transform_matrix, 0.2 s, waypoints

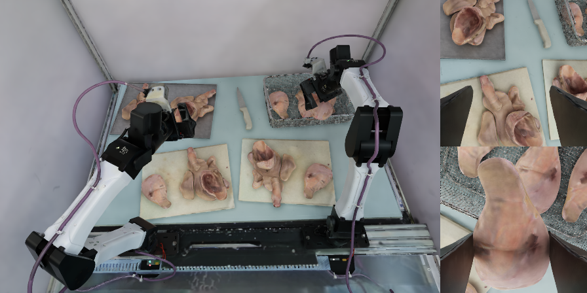R 472 -314 137, 45 24 -86, 48 -88 1, 78. L 292 167 288, 86 -25 -44, -16 -96 23, 83. Camera -200 16 931, 53 4 -85, -2 -100 -6
right matrix: 0.755 0.477 0.451 0.472 0.415 -0.879 0.235 -0.314 0.508 0.010 -0.861 0.137; gripper: 0.078
left matrix: 0.477 -0.161 0.864 0.292 0.133 -0.959 -0.252 0.167 0.869 0.235 -0.435 0.288; gripper: 0.083

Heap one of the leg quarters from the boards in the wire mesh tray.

right matrix: 0.829 0.282 0.483 0.508 0.251 -0.959 0.129 -0.321 0.500 0.014 -0.866 0.141; gripper: 0.053
left matrix: 0.476 -0.161 0.865 0.292 0.133 -0.959 -0.252 0.167 0.869 0.235 -0.435 0.288
